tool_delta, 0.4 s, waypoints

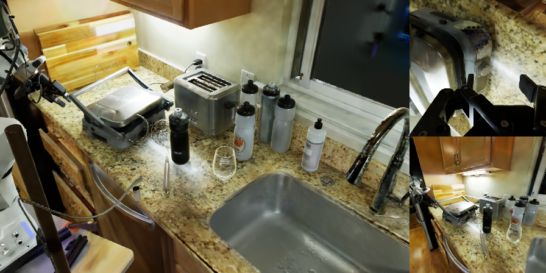R -586 712 1275, 66 75 1, -68 59 44, 66. Camera 830, 0 57 82, 100 0 0

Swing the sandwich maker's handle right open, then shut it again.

R431410452520521494501
